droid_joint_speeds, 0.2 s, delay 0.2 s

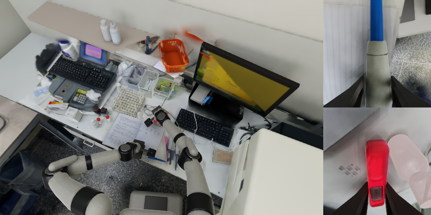R joints -54 -5 -60 -40 -48 3 -61, 605 -6 16, 29 -11 -95, 76 63 16, 21. L joints -49 55 -74 -126 -14 49 -59, 343 107 38, -1 -9 -100, -98 20 -1, 34. Camera 68 -35 1128, 48 3 -88, 8 -100 1

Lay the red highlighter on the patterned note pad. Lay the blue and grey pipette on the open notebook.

[-0.07, 0.24, -0.08, -0.36, 0.31, 0.02, -0.11, 1.00, -0.05, 0.06, 0.02, -0.06, 0.03, -0.01, -0.04, 1.00]
